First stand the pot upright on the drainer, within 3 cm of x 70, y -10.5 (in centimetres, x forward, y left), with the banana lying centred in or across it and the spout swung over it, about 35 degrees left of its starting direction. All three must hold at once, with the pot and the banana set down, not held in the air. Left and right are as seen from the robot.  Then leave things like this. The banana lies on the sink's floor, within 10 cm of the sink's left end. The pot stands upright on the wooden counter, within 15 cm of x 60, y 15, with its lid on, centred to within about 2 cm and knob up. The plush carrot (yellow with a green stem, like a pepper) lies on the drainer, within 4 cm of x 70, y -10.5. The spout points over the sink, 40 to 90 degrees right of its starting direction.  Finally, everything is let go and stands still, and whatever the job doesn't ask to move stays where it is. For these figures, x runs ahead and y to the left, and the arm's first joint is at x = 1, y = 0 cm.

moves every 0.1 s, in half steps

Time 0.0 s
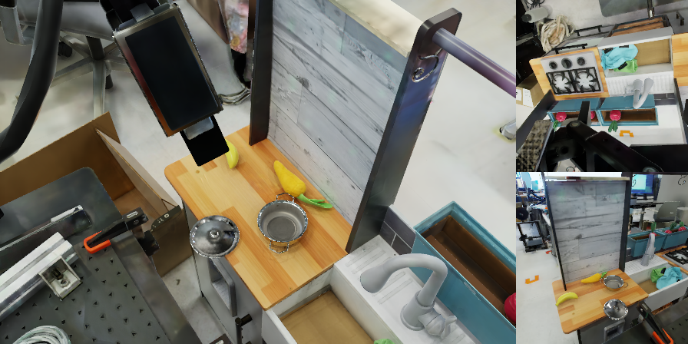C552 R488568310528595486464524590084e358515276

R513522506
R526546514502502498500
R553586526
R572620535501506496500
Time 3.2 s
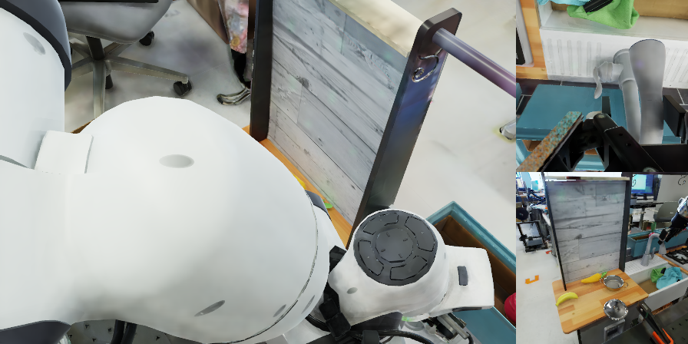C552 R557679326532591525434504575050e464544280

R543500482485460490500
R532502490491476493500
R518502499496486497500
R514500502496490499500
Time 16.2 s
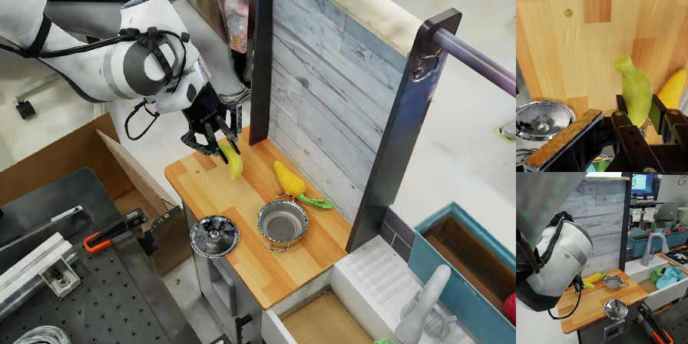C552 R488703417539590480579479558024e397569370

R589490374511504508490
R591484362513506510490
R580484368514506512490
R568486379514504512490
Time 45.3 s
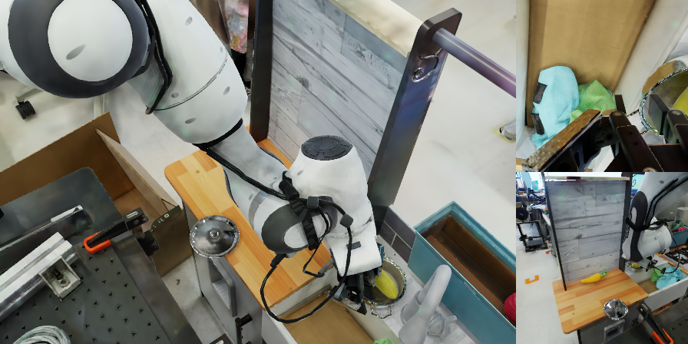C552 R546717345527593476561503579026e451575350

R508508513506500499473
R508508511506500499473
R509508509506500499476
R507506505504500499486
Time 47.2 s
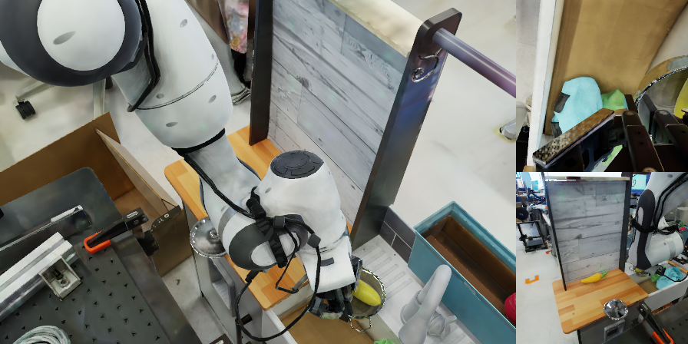C552 R535717341528594479561500580008e448570350

R359444593
R363450623
R382462626
R400472615498506500492
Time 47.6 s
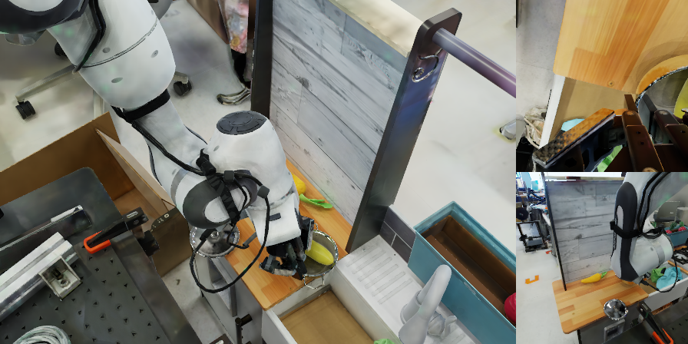C552 R518716359528594481559499581008e435565359

R434484575498508500492
R463494543496508499492
R491494509496510499492
R509490491496508499492
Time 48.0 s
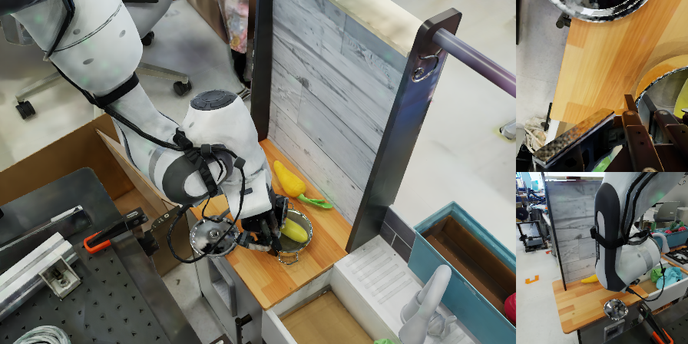C552 R507717372527595481558499581008e426566364

R516486486496508497492
R514482488496508499492
R512482490496508499492
R509482491498508500492
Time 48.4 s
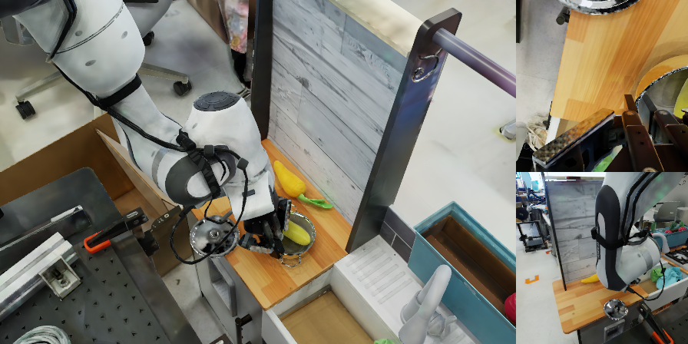C552 R508717370527594480560500580008e426567364

R507484495498506500492
R500488498
R496490499
R494492501
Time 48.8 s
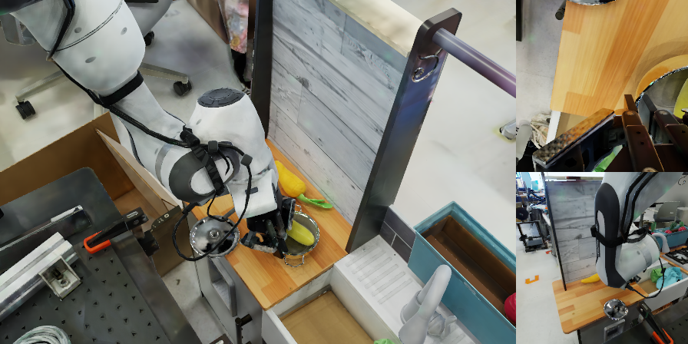C552 R509715370527594479561500579008e425566364

R494494499
R496496497
R496496497
R496496497
R496496497
R497496495
R497498495
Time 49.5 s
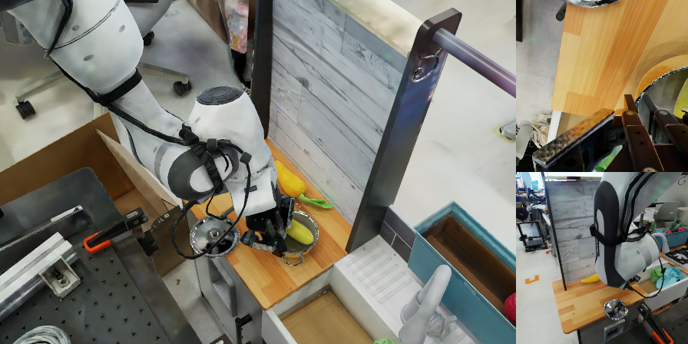C552 R509715370527594479562500579008e425566364

hold
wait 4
R503510505
R505518505
R507524507
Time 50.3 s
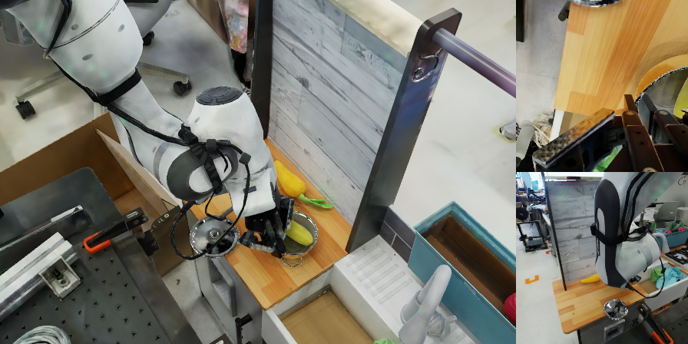C552 R509715370526594478562501578008e425565364

R509528507
R511526508
R513524508
R513522508
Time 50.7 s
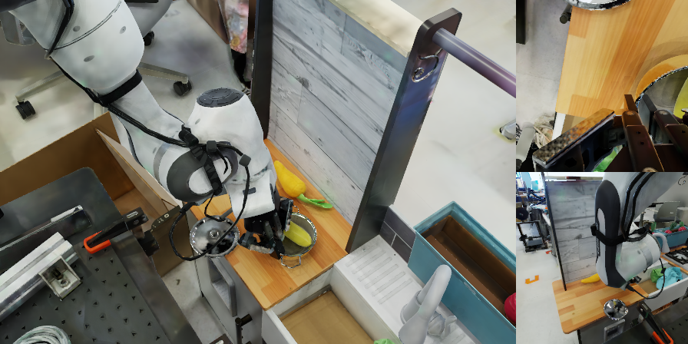C552 R508716370526594479562501578008e426566364

R513522508
R511520506500498498518
R510514503500498498518
R508508503500498498517
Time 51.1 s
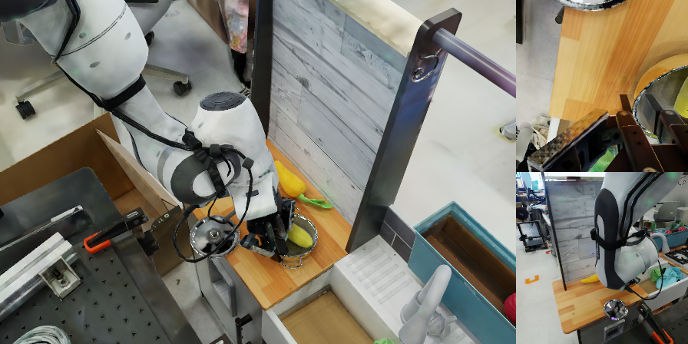C552 R509718370526594479562501579017e426568364

R504502503500498498509
hold
hold
R498496500
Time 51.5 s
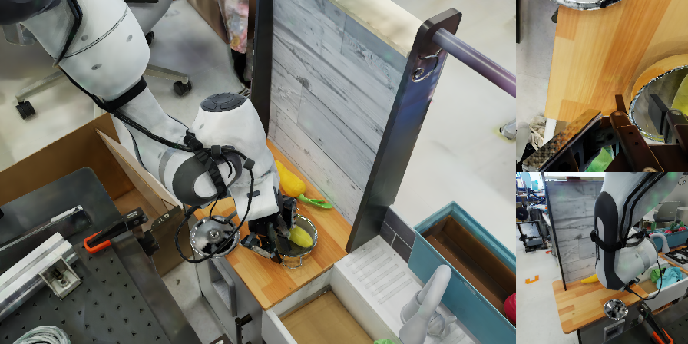C552 R510719371527594479561500579025e426569364

R496496497
R496498497
R496498497
R496498497
R490474503
R483450508
R482432515503502505500
R483416520507506509500
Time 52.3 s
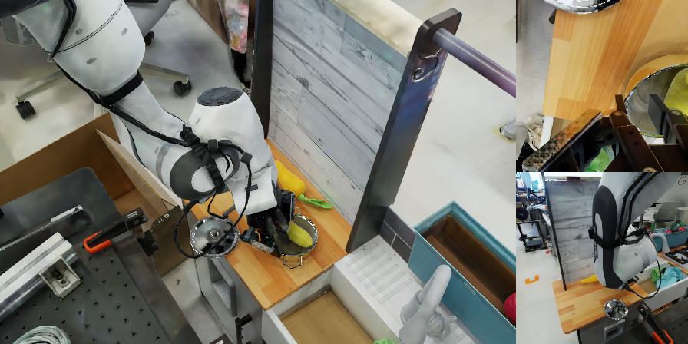C552 R510716372528594480561499580025e425567364

R499418532522516529520
R518426541534522545520
R528448543539524550517
R542464545538520544508
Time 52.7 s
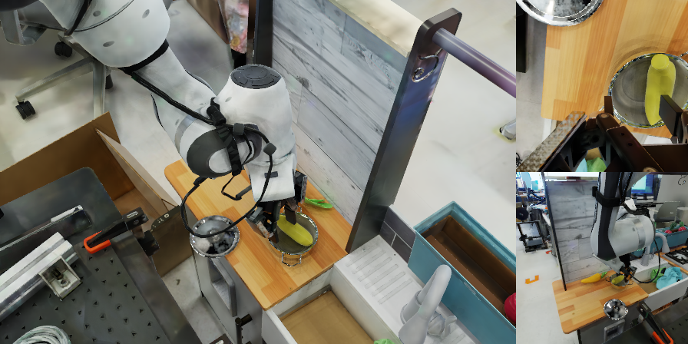C552 R512708378511599491567499574045e435557355

R530478533526514530500
R506492527514508518500
R486502524506504511500
R478504525503502508500
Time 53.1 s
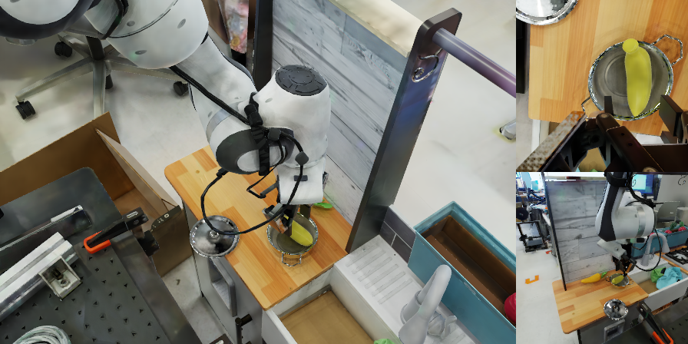C552 R516705379503600499570499571045e444555348

R481502517501502506500
R490500511501502506500
R495500505
hold
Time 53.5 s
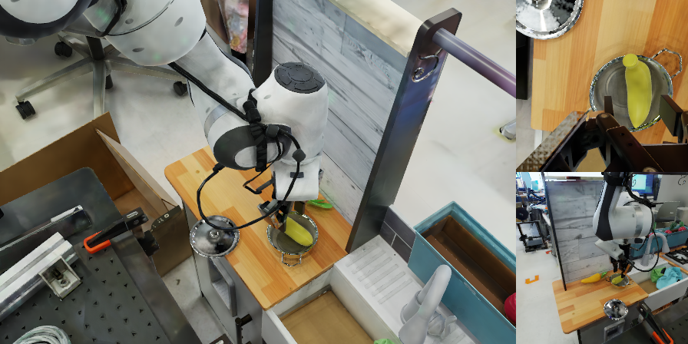C552 R514706382500600500571500571045e443555349

hold
R505502497
R505502497
R505502497
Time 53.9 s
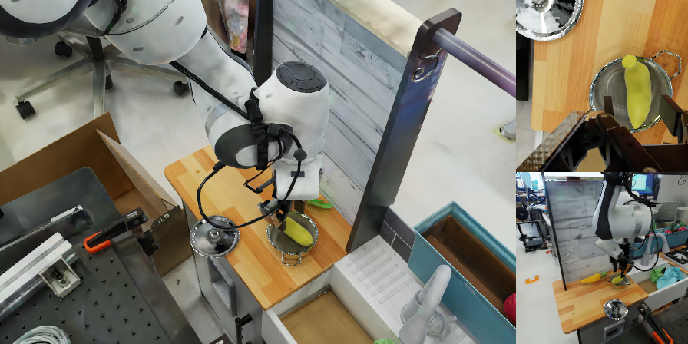C552 R514705382500600500571500571045e444555349

R503502496
R502502498
hold
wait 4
R503520505500482500500
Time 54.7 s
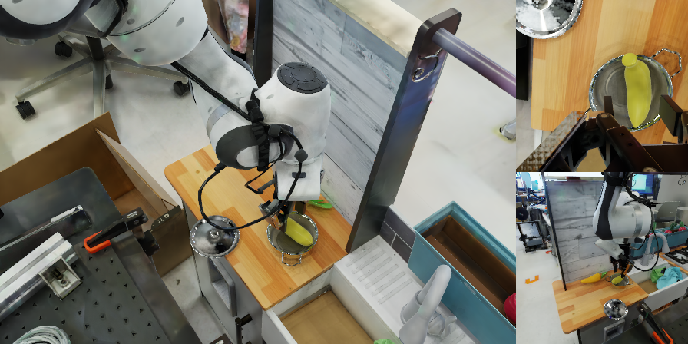C552 R514706382500600500570500571045e444556349

R507540509500464500500
R507556509500468500500
R505566507500478500500
R507560505500488498500
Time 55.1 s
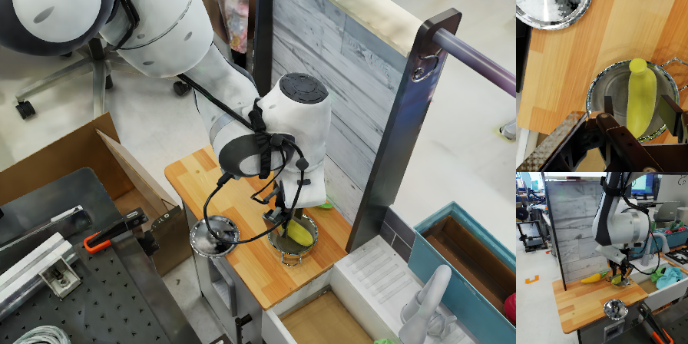C552 R514712382498600499560502580045e446560350

R509550505501494496500
R509536507501496496500
R509526507
R507516509
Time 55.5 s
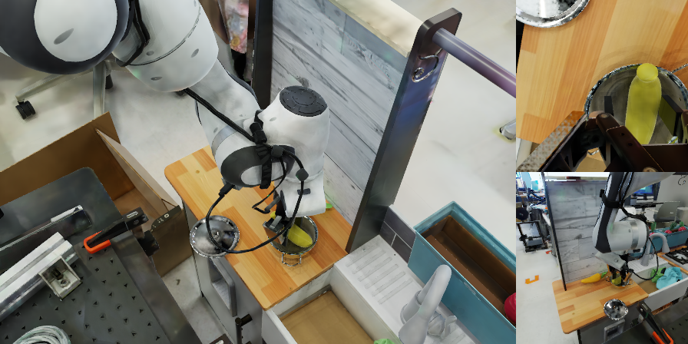C552 R514718382498600499559502581045e447565350

R507508507
R507504507
R505502507
R505500505503498496460
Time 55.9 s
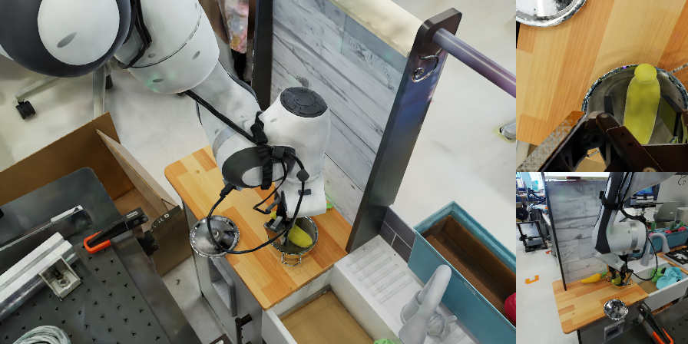C552 R514718382499600499559502581044e447566350

R503502505503498496460
R504500503502498498460
R502500500500500498467
R498500500500500500471
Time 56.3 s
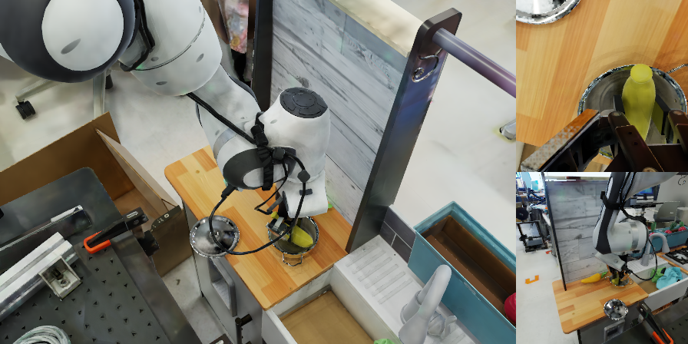C552 R515719383500600500558500582028e448566350

R496500499500502500472
R496500499500502500472
R496500499500502500472
R496500497
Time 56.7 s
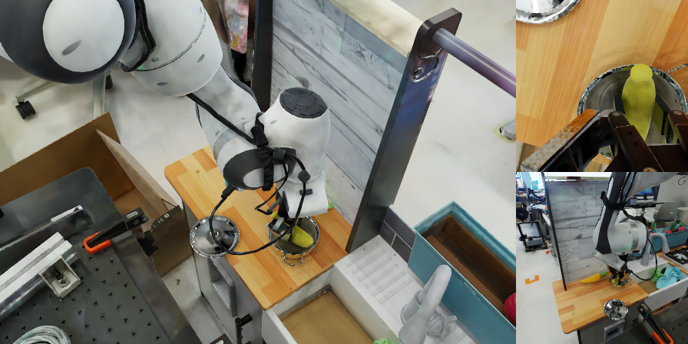C552 R515719383500600500558500581028e448566349

R496500497
R496500497
R496500497
R494476497
R494452497
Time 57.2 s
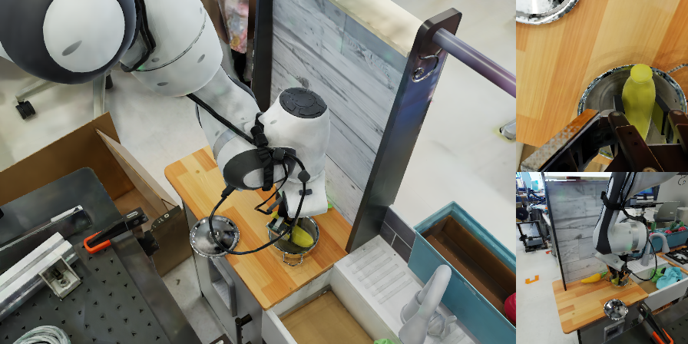C552 R515718383500600500558500581028e448565349

R494422497
R496394497
R493396479500498502490
R488408458498496502490
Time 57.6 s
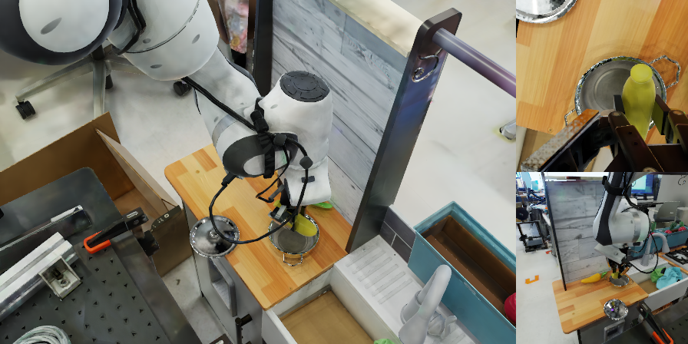C552 R517709384502600502559498581028e447559347

R485438421495490503490
R487464395495484505490
R495480396497482504490
R503488410499482504490
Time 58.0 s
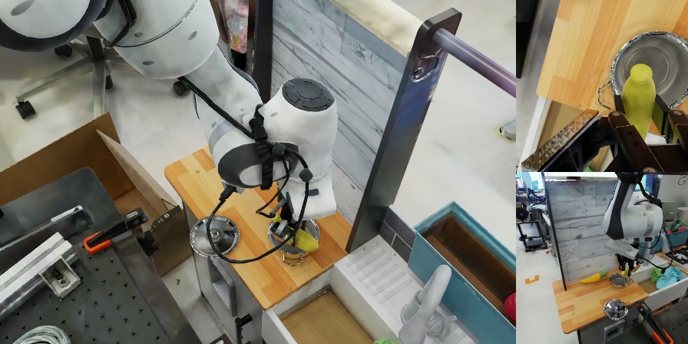C552 R516706371500600500555500584028e448552343

R502488446502486502490
R498484475502490502490
R497480495502492500490
R495478503502494500490
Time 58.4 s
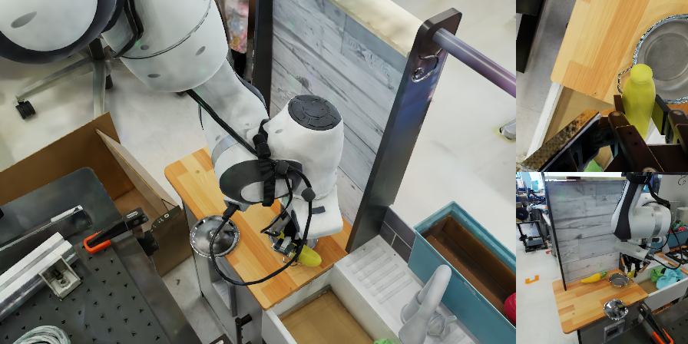C552 R516706366499600500553501585028e450552340

R497478504502494500490
R498480500
R499482496
R499488496
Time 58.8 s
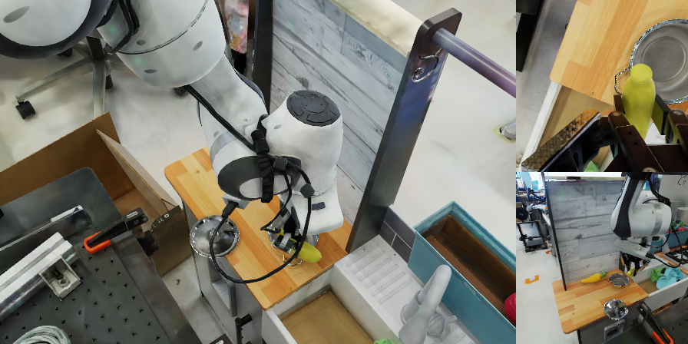C552 R516704367499600501550500586028e449550340

R499494496
R501498496
R501502496
R502502498
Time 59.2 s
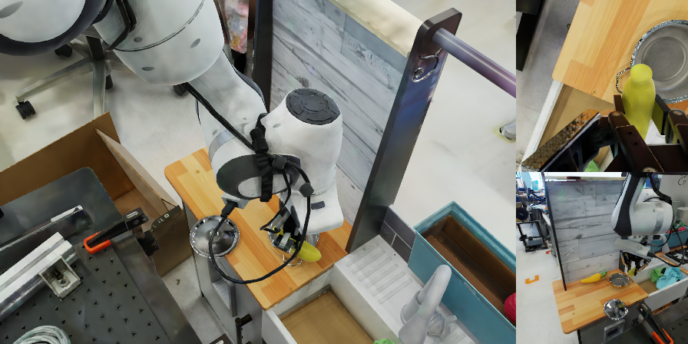C552 R516703366499600501550500587028e449549340

R502502498
hold
hold
R500504502
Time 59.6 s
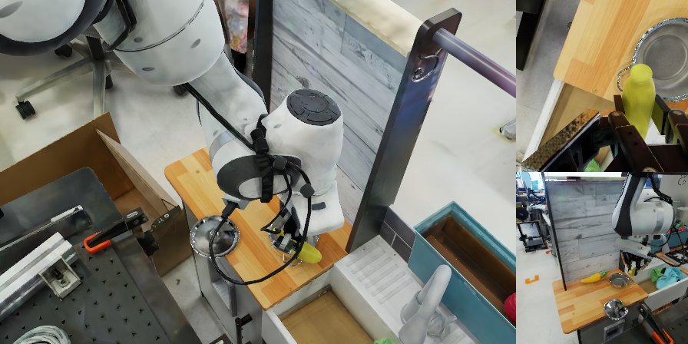C552 R516703366499600500550500587028e449549339

R499502504
R501502504
R501502504
R501502504
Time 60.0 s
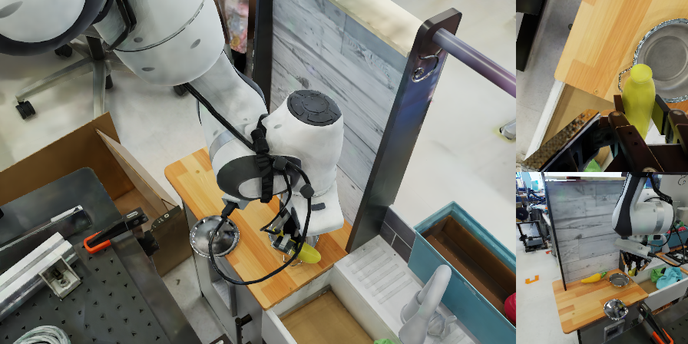C552 R516704366499600500550500586028e449549339

R514512484500496500490
R526522463500492500490
R547544426500482500490
R566564396502474502490
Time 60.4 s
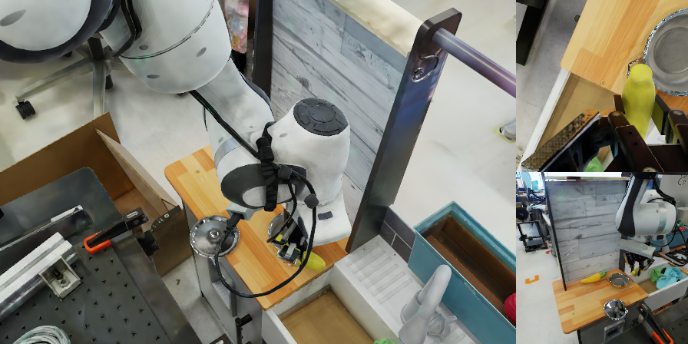C552 R518705360498600500545501589028e452551337

R575598390502466502490
R578626398504462503490
R560636434504468501490
R545636466502474498490
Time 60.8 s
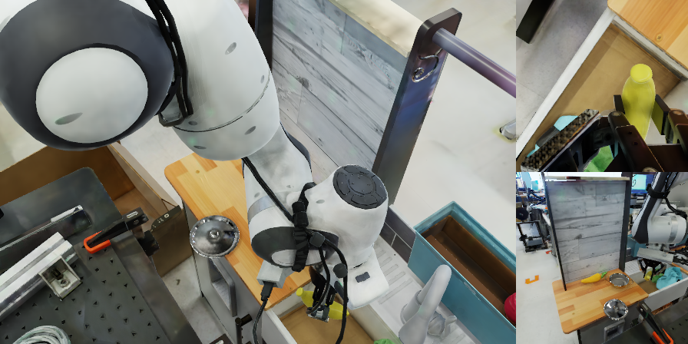C552 R526719343495600500531502595028e462561329

R531624496503484496490
R524612514501490494490
R519596519501494494490
R520586515501496494490
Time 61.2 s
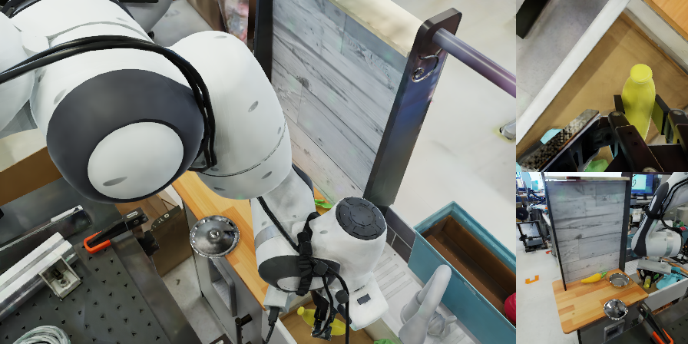C552 R527732342494600500527502596028e466573328

R521570511501498494490
R521558507501498492490
R519546507503498492490
R516540504503500494490
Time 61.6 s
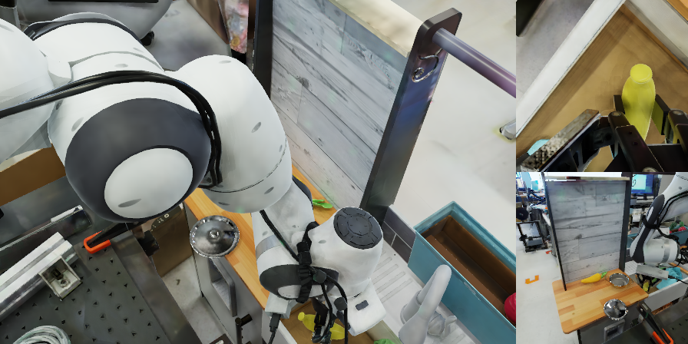C552 R528739343494600500526502597028e467581329

R514530504
R514522504
R514518504
R511514506
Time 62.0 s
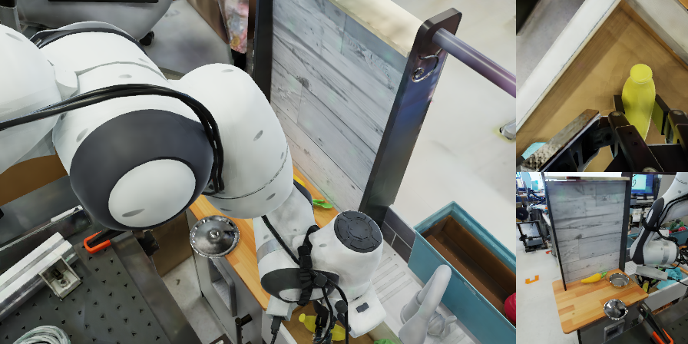C552 R529741343495600500525501597028e468583328

R510514503501500496517
R506510501501502496517
R502508500500502498517
R498506500500502498511
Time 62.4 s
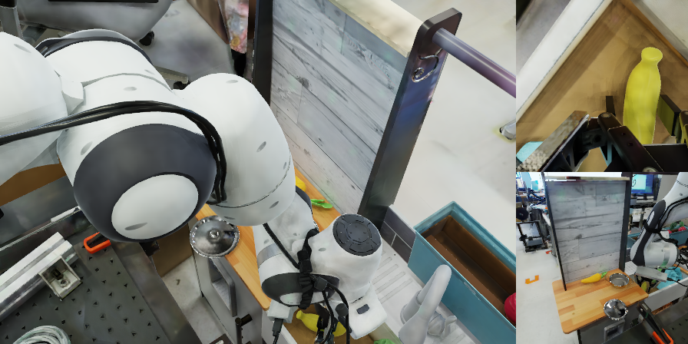C552 R530743344496600501525500597044e468584327

hold
hold
R500494500
R500494500
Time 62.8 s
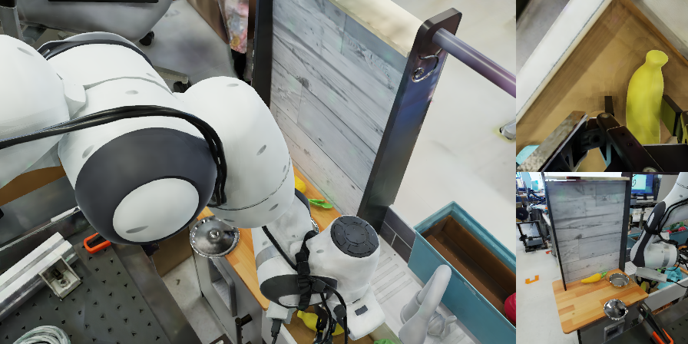C552 R530743344497600501526499597045e468585327

R500494500
R498494500
R498496500
R498496498
R498496498
R498496498
R498496498
R498496498
R498496498
R496496497
R496496497
R496498497
R494498497
R494498497
R494498497
hold
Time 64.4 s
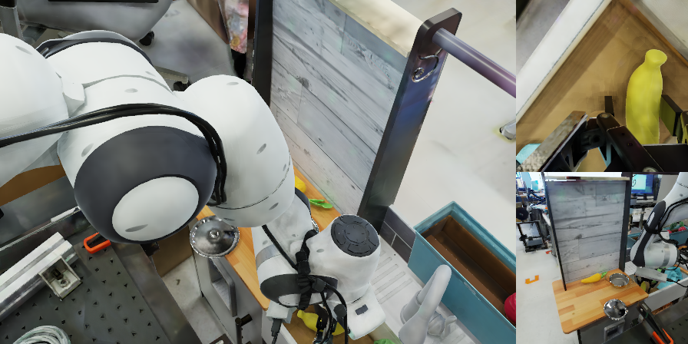C552 R530743344497600501526499597045e468584327

hold
hold
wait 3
R502476500
R502450500
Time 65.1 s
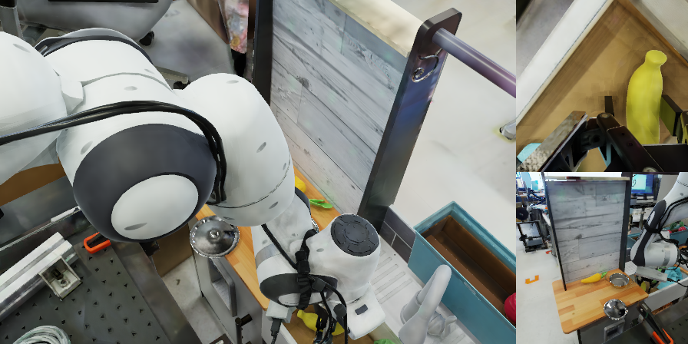C552 R530742344497600501526500597045e468584327

R502418500
R500394500
R482390501498502502500
R463394503498504502500
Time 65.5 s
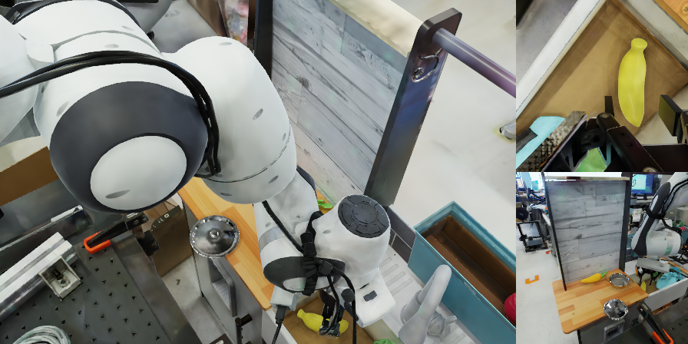C552 R531729344498600501526499596045e466572327

R419396516493514503500
R384396532491522505500
R356402556488532502500
R344406574488536500500
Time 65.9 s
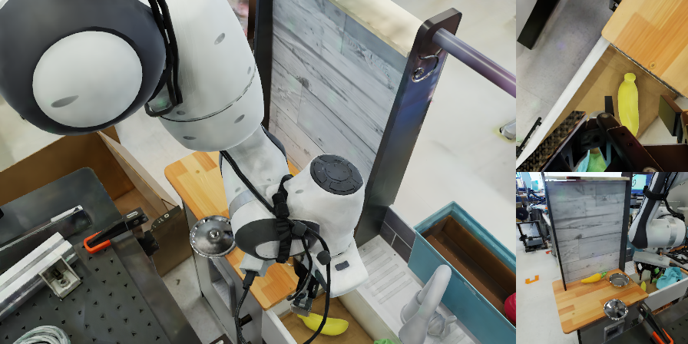C552 R517716349495600497535504593045e458557333

R343420592489542494496
R348434601492544489500
R358456611495544481500
R370474616500542476500
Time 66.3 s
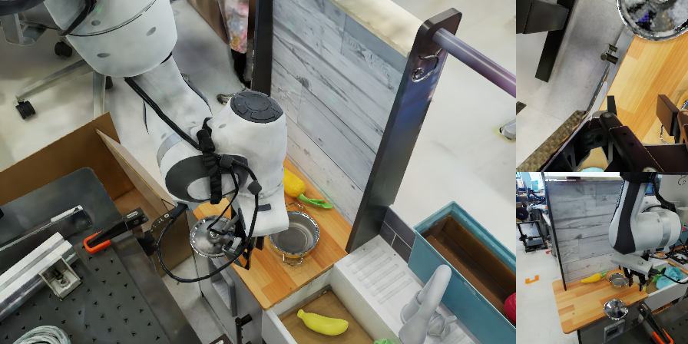C552 R493707366497600493553508584041e439546346

R390494613501536476500
R409510608501532478500
R448524581503524482500
R479536560502518486500
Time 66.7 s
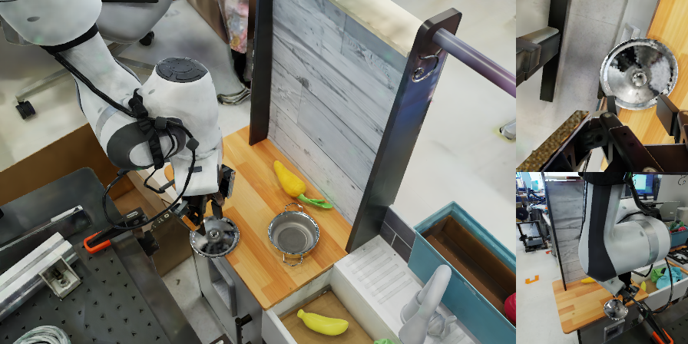C552 R475706381504600492565504576041e424545355

R508536531501512490500
R526530518501508492500
R532524517503504492500
R529518520503504492500
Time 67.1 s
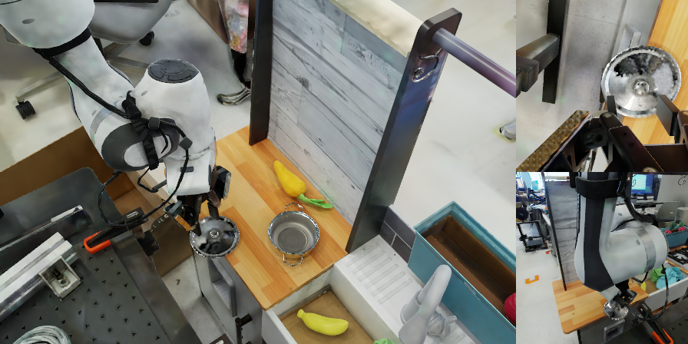C552 R474708381505599491567503574041e422547358

R523518524505502495500
R521518523505502495500
R517518519503500494500
R510514514
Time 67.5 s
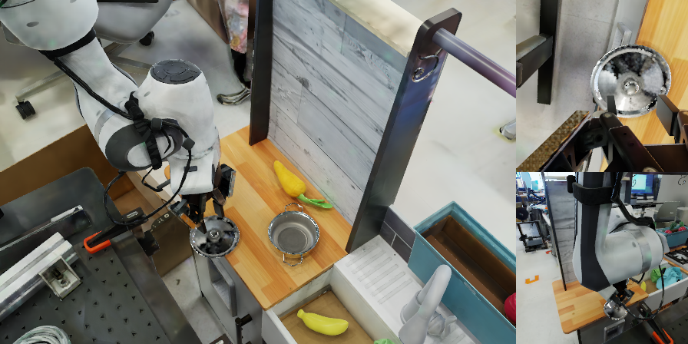C552 R477710383507599492568501573041e422549359

R505510509
R499504504
hold
R498494500
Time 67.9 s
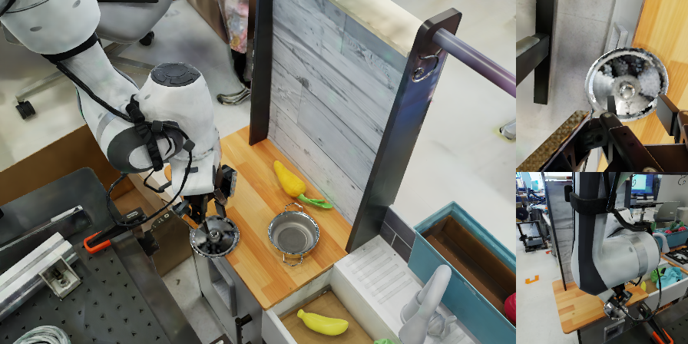C552 R477711384508599492568500573041e422551360

R498494498
R498494498
R498494498
R498494498
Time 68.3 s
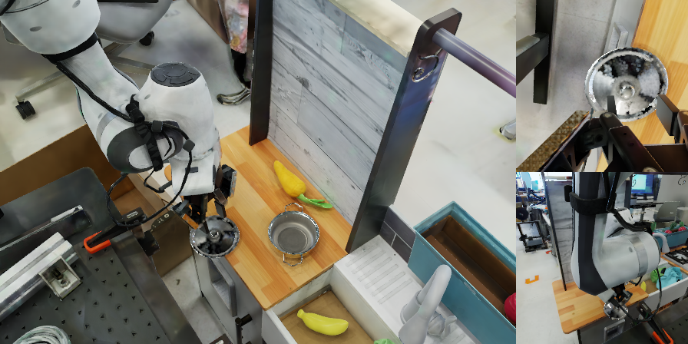C552 R477711384508599492568500574041e422551360

R498494498
R498494498
R498494498
R499510496
R499526494
R501538492
R501550492
R503552494
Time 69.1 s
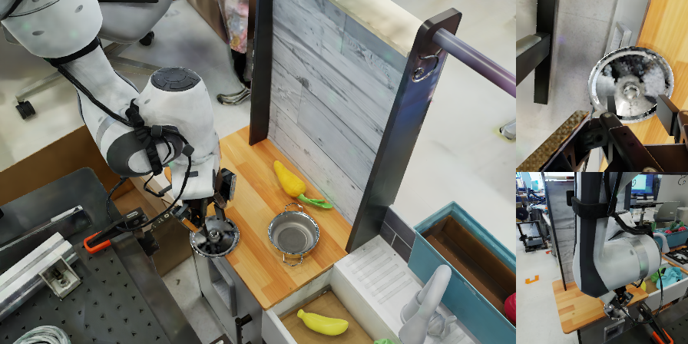C552 R477713383508599492568500574041e423553360

R504552501
R505546505
R507540507
R507532507
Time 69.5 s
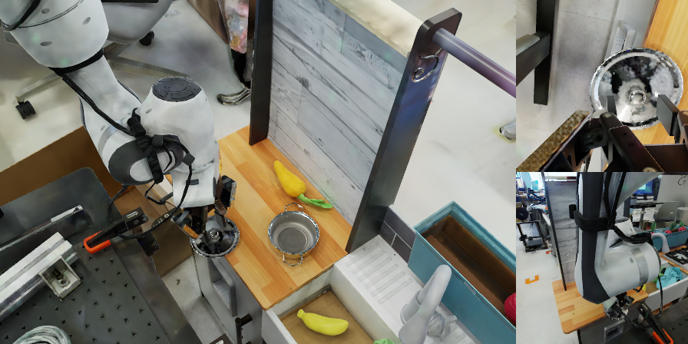C552 R477717382508599492568501574041e424556361

R505526507
R505522509
R503520508
R503520507502502502460
